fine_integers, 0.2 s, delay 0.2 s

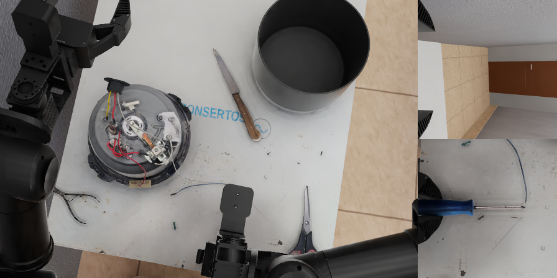R 198 -33 40, 8 1 -100, 0 -100 -1, 21. L 581 231 290, 95 -14 -26, -15 -99 0, 94. Camera 206 -1 1023, 21 3 -98, 15 -99 0
19755,-3332,3963,-31256,72,-1262,2065,58088,23065,29002,24214,-1834,18532,9440

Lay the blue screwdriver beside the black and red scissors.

19365,-3413,2951,-31280,242,-1284,0,58088,23065,29002,24214,-1834,18532,9440
